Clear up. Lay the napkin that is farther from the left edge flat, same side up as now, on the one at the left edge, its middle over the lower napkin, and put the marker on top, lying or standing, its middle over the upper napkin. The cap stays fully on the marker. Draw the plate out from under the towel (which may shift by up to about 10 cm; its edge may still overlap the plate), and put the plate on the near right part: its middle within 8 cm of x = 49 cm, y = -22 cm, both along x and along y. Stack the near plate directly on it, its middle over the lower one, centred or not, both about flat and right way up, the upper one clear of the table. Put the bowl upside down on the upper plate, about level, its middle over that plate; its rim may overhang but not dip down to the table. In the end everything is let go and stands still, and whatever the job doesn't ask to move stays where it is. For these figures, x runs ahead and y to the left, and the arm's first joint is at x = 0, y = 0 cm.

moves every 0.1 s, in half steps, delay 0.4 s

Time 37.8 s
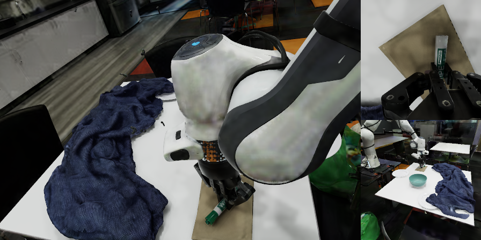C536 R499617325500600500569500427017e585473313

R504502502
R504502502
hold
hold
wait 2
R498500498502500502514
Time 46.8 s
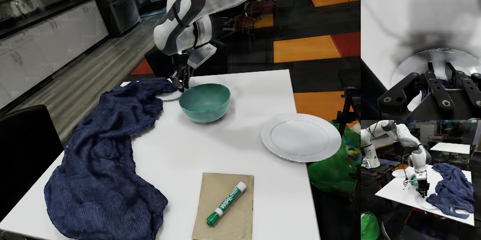C536 R477618460483598513440500420028e560507369

R586526475
R593528472
R577528475
R587530471
R595532470
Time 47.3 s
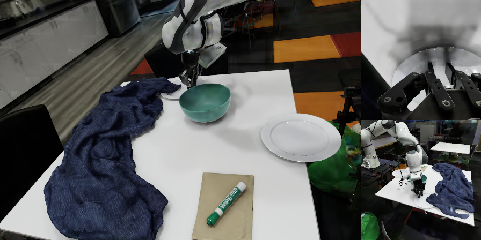C536 R487618460481597514440500420028e560502366

R578528475
R589532472
R597528468
R581528473
R591522468
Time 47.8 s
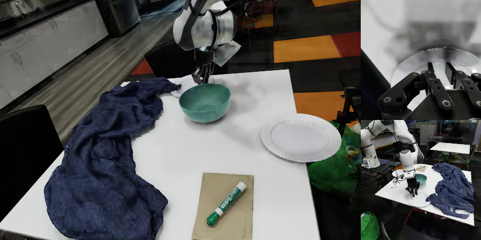C536 R499618458481597514441500420028e562494363

R604520463e520454496
R599522467
R604520463
R600522461e522458506
R591522466e519464508
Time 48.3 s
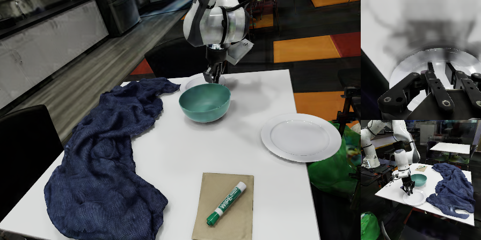C536 R509618455480597514441500420028e564488362

R612524460
R612526458
R589526466
R589530468e517476514
R603528465e521472516
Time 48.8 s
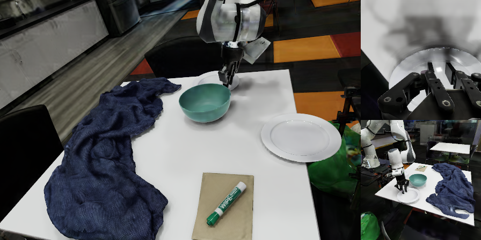C536 R523618450480597514440500420028e567482361

R604526463499500494500e523470516
R591528470
R579530473499500494500e510486519
R572532476e508492519
R568530480499500494500
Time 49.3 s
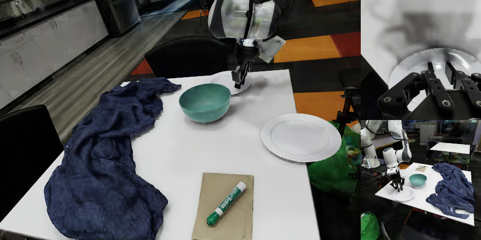C536 R533618446480597515441500420028e571476361

R558530483499502494500
R553530487499502494500e501502514
R553530489499502494500e501504516
R553530489499502492500e499504516
R553528491499502492500
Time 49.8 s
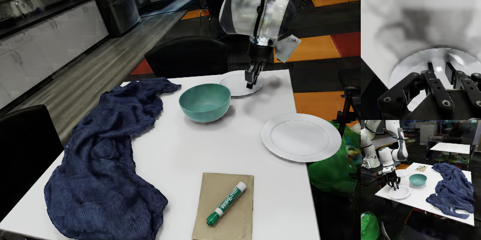C536 R541618443479597514441499419028e574472361

R549528492499502492500
R539528495499502494500
R532528499501502494500
R528524500501502494500
R526524500501502494500
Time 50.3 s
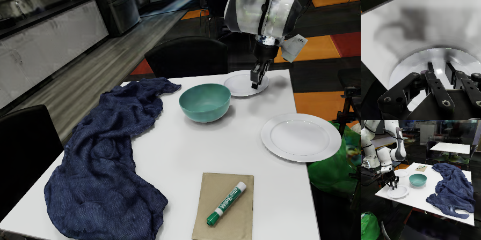C536 R545618441479597514441499419028e575470362

R500500500500500500500
R500500500
hold
R498500504
R497500508
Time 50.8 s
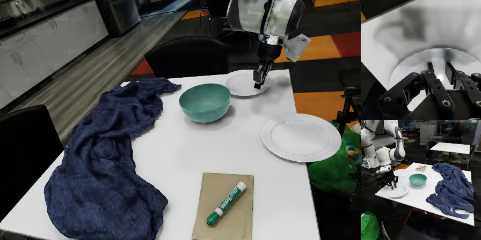C536 R546618440479597514441499419028e576469362

R497500510e496504500
R497500510e496504500
R497500510
R497500510
R497500510
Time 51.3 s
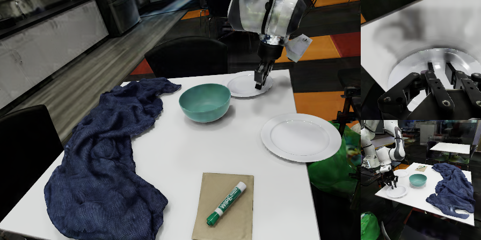C536 R547618439479597513441498419028e576469362

R497500510
R495500510
R495500510
R495500508
R495500508
R497500506
R500502504
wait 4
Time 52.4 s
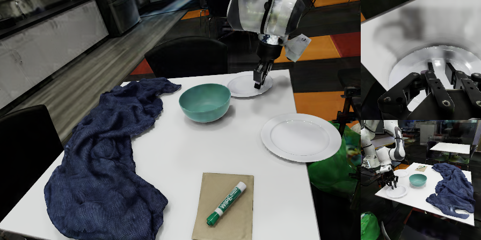C536 R546618440479597513441498419028e576469362

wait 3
R501458490492496501500
R504418482484492503500
R510412453467484507500
R517418421451480512500
R528438388438478515500
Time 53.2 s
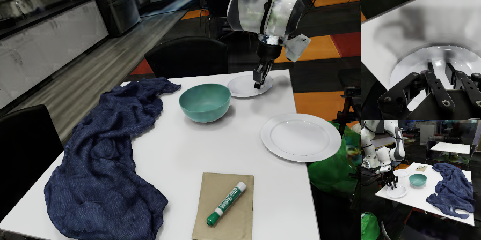C536 R546618441479597514441499419028e577468362

R537454375435476514500
R540462369435474514500
R539466371436472515500
R537470375438470515500
R537472381438470515500
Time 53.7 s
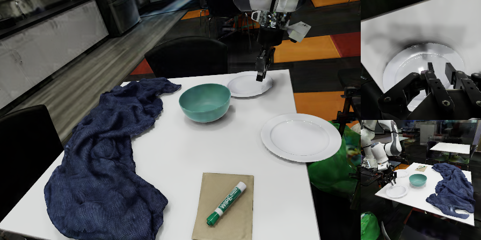C536 R548608432476596488452477415028e585461365

R536484383443472513500
R538496385447474509500
R540526385453474506500
R543552381457474504500
R534548415470480501500
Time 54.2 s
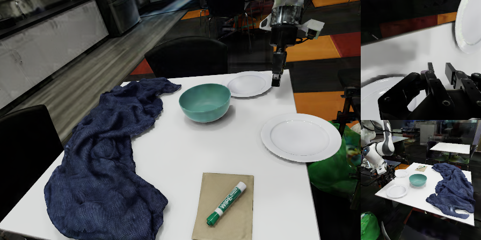C536 R554605411472581449469442425028e589459372

R522534450480488498500
R508512481488494499500
R497496494492498501500
R494488495494500501500
R497486494
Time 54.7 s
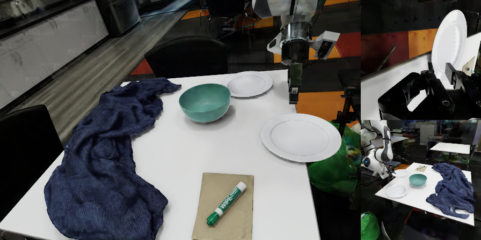C536 R561612393477567429480426436028e584464377

R499490494
R501492494
R503492494
R502494496
R502494496
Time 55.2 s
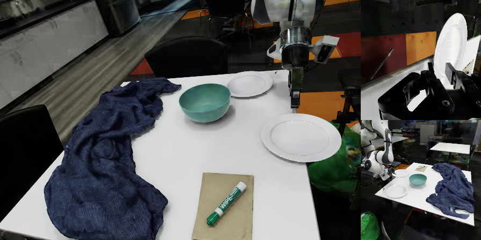C536 R560612393477565428481424438028e582467378

R502494496
R502494498
R502494498
hold
hold
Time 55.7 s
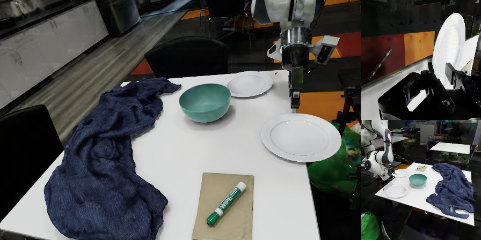C536 R560612392477564427481423438028e583467378

hold
R504502498
R504502500
hold
hold
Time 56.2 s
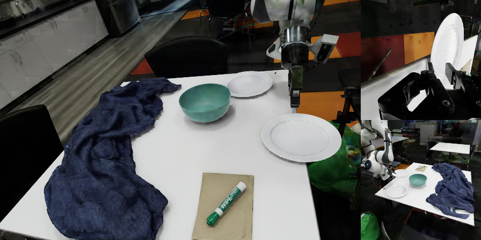C536 R560611392478564427481423438028e583466378

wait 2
R498508502
R496512502
R494514503
R494520503
R492526503
R492526503
R494532503
R494538505
R494538505
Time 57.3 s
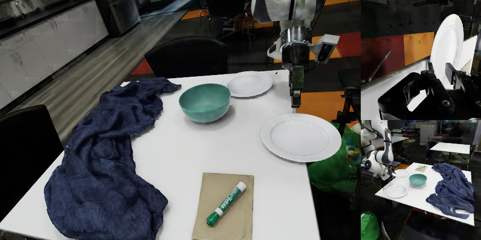C536 R560611392478564427481423439028e583466378

R491540507
R489542507
R487540509
R489536509
R489532509
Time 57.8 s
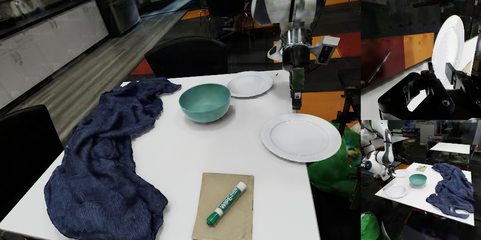C536 R561613391479564426480423439028e583467379

R489530509
R489528509
R489528509
R491524507
R496520504
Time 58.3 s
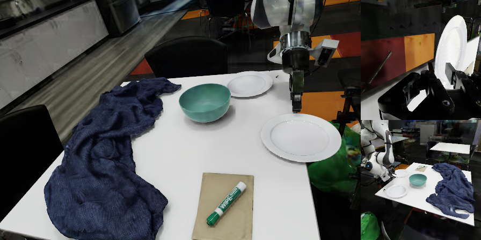C536 R561614391479564426480423439028e581469379

R496520504
R500500500500500500500
hold
R500498500
R502496500
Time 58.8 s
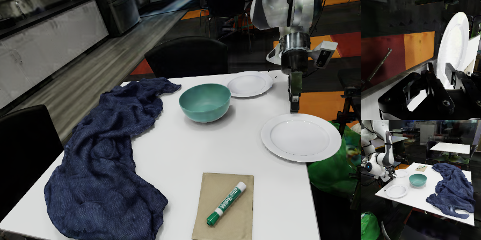C536 R559615392477564426481423439028e581469380

R502496500
R499496492
R497494484
R497492484
R496490478
R494488471
R495488467
R497490466
R499494464502498498500
R499488464e512476475
R501488466
R503484468
R504488476
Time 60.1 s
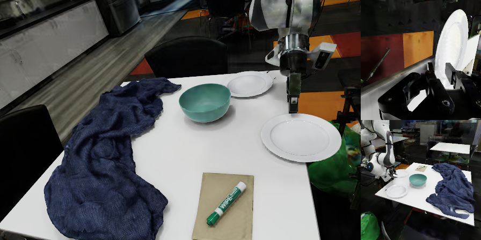C536 R558615390477563426482423439028e580469378

R506486480
R500500500500500500500
hold
hold
R500498500
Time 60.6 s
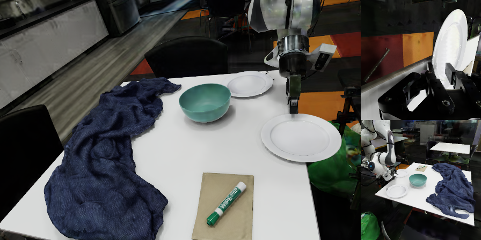C536 R557615388478564426483423439028e580469377

R500496500
R502494500
R502492500
R502492500
R502492500
R502492500
R502492500
R502492500
R502492500
R502492498
R502492500
R502492500
R502492500500500500472
R502492500500500500472
R502492498500500500475
R502492498500500500485
R502492498500500500495
R502492498
R502492498
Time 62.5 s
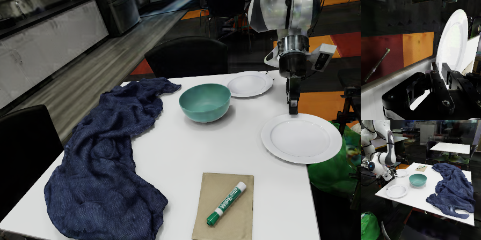C536 R557615388478564426483423439005e580469377

R502492498
R502492498
R502492498
R502492498
R502494498
R504494496
R504496496
R504498498
hold
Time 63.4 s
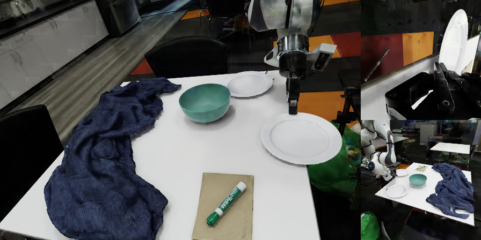C536 R557615388477564426483423439004e581468377

hold
hold
hold
hold
R500462524494504499496
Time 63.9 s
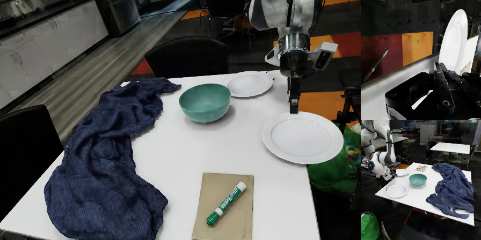C536 R557614388477564426483423439004e582467377

R500422546490510501496
R500420574488510503496
R496432592488510505496
R497454600490508505496
R499478576490506503496
R500492574490502501496
R501502576490500501496
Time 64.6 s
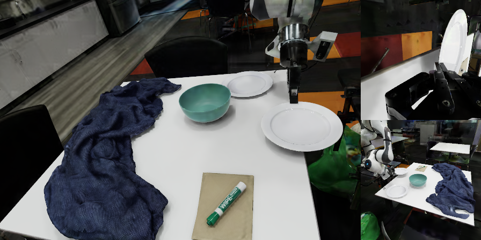C536 R558606396475562426481422441004e585465379

R502508589490500499496
R504512575490500499496
R503514581488500499496
R501514582488498499496
R498512592488498499496
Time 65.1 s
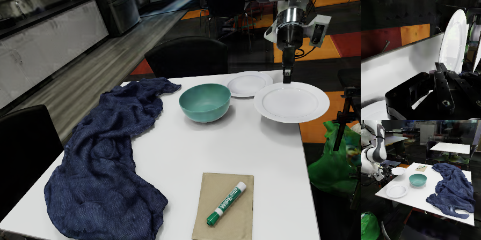C536 R559600411471560426480420443004e587467386

R497514576490498501496
R491514578490498501496
R487516579488498501496
R480516587488498501496
R482518571488496501496
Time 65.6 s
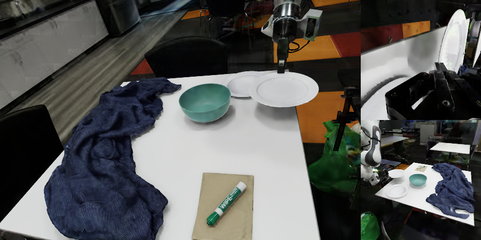C536 R559600426469559426479419445004e587473395

R474522570490496501496
R464524571490494501496
R453524578490494501496
R458524563490496501496
R456528562490496503496
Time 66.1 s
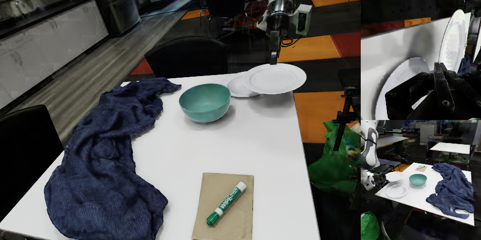C536 R558599441468558425478419446004e587481403

R450530564490496503496
R444532571488498505496
R449530558488498505496
R456544546488498505496
R463554535487498507496
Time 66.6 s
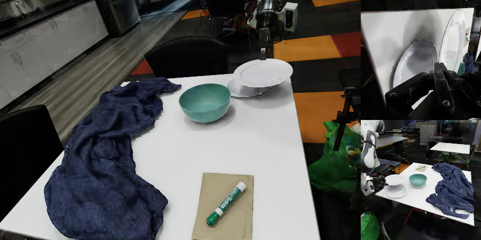C536 R552600454470559425477420445004e588491410

R464558527487498507496
R468556519487496507496
R473546508487496507496
R480542498487496507496
R483540492489498507496
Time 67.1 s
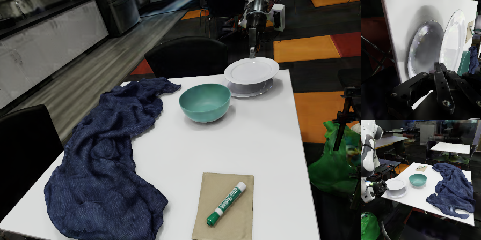C536 R546603466470560426476420445004e591502417

R485538489489498509496
R485538485489500509496
R485538485487500509496
R487540485489500509496
R487536485489500509496
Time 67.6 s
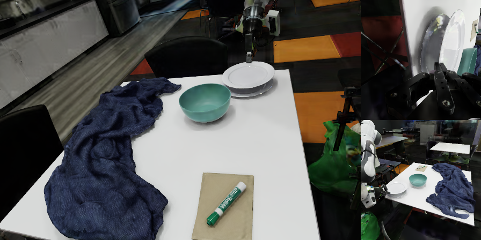C536 R544608469471560425476420445004e593510420

R487530485489500509496
R485524485489500509496
R485522485489500509496
R485520485489500509496
R487520485489500509496
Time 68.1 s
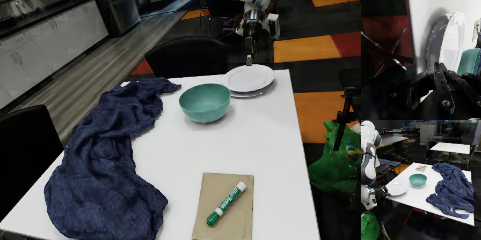C536 R544611468471559425476420446004e593513421

R491520485489500507496
R497516490494500503496
R498508496
hold
R498492502
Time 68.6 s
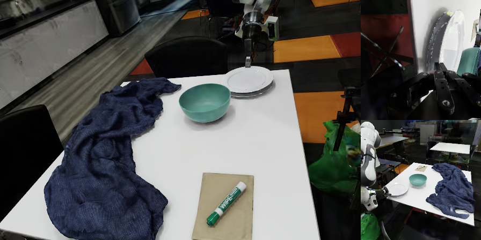C536 R543613467469556423478417448004e594515421

R498492500
R500496498
R502496498
R502498498
R502498498
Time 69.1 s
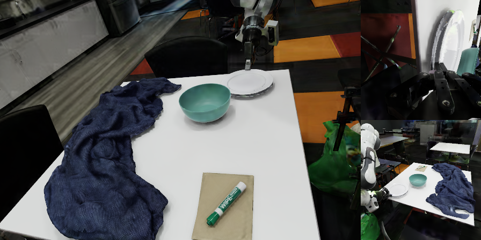C536 R542614467469555422480416449004e595519422

R502498498
R502498498
R502498498
R502498498
R502498498
R502498498
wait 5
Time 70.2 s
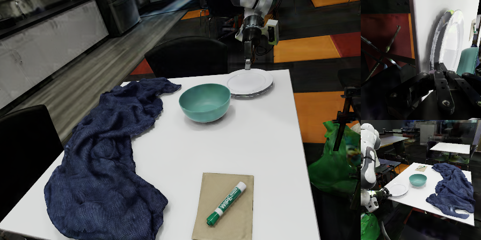C536 R542614467469555422479416450004e594518422

hold
R503502506500498502518
R503500510500498502518
R510492525502498502517
R517484540502498504508
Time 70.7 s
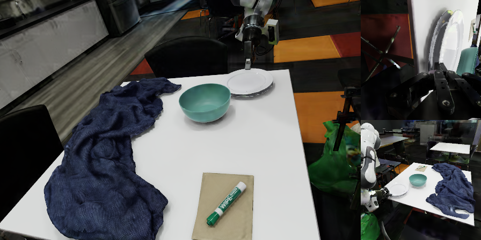C536 R542613466469555422479416450004e594517422

R492468523508490521500
R468456497513484535500
R429454464520476552500
R395456441523472560500
R374460429526474567500
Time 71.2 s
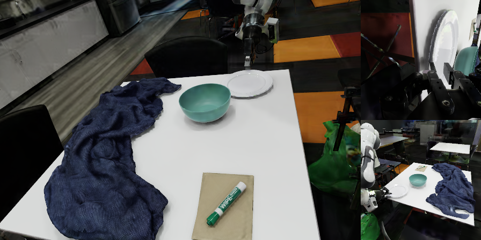C536 R543611470468556424481417448022e594516422

R368466422526474569500
R372466425526476571500
R378466429526476573500
R381466435526478573500
R383464438528478573500
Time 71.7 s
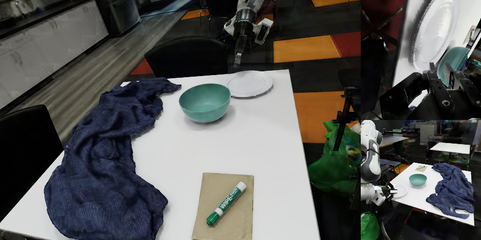C536 R526604461463555425519425436022e589509417

R387468440528478573500
R391470440528478573500
R397478437523482560500
R401486433516488546500
R406494428513492537500
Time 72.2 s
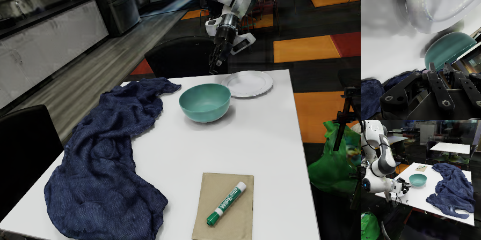C536 R504599447455549426558453433022e583501409

R408500422511494533500
R436500446508498525500
R464498475505502516500
R484494503503504510500
R494490518501506508500
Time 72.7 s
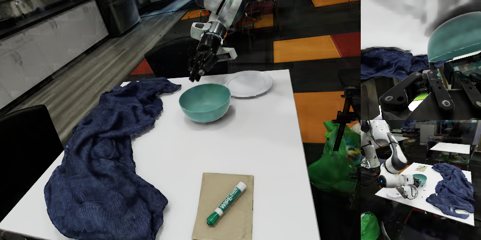C536 R486597432450544425575479438022e579499404

R494488522501506508500
R492488519501506508500
R495492514499504506500
R495496508
R496498502
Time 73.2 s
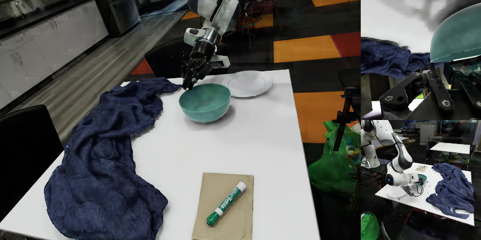C536 R482598427449543425577483438022e576499401

R496500498
R496500498
hold
hold
hold
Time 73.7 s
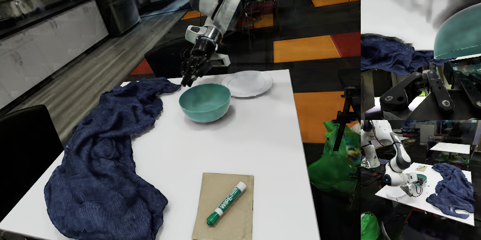C536 R482597429447542426576485437022e577498402

hold
R494512495500500500509
R489522489500500500509
R485528485500500500508
R487532483
R489534485
R489532487
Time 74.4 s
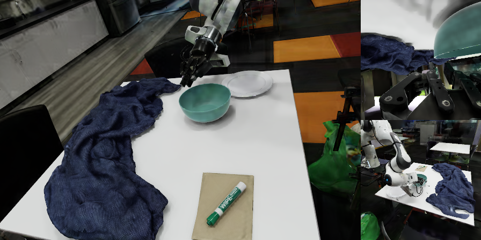C536 R481597428447541426576485437032e577499402

R489530489
R489530489
R489528489
R489524491
R490520495
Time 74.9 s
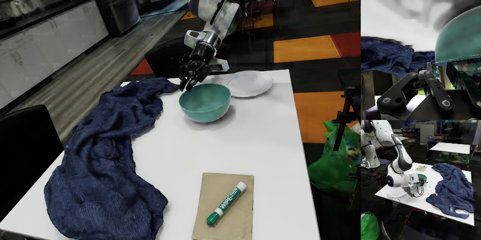C536 R480600426446541426576485436032e576500402

R492516497
R494514499
R494514499
R494514499
R494514499
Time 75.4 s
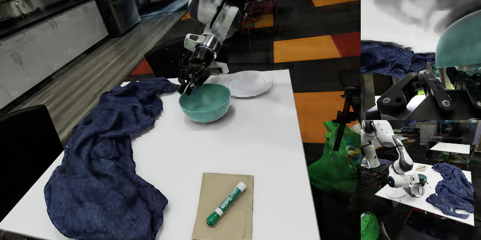C536 R479602424446541426576485436032e576501402

R496512502
R498508502
R500504504
hold
hold
R502496500
